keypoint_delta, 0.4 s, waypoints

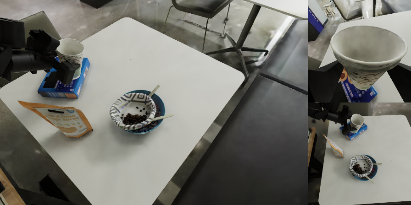R -293 414 472, 42 57 71, 77 19 -61, 74. Camera 572, 0 82 57, 100 0 0

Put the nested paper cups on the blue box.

R452546519455474510480438569
